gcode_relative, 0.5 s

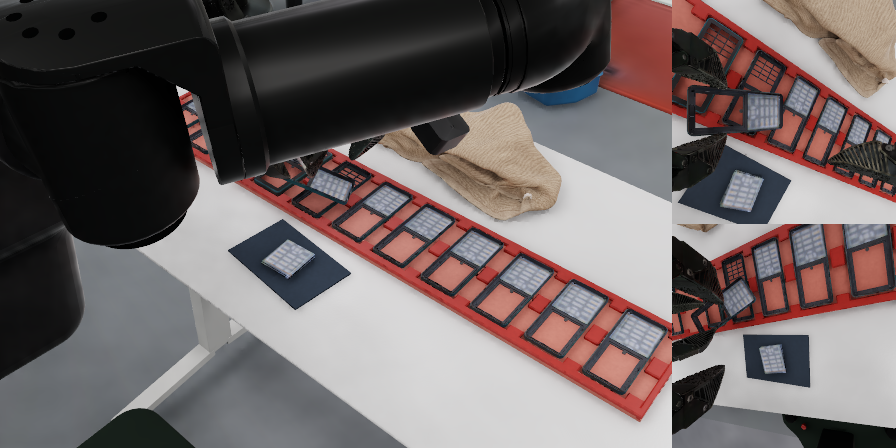R 413 -16 139, -9 36 -93, -98 10 14, 72. L 448 92 65, 19 -44 -88, -89 -45 3, 54. Camera -182 -559 763, 55 49 -67, 67 -75 0

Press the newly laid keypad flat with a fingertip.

T1 G91 G1 X-2.6 Y17.7 Z23.4 A9.8 B1.2 C2.8 S71.7
T2 G91 G1 X5.2 Y37.7 Z-0.8 A1.8 B-3.7 C20.4 S40.4
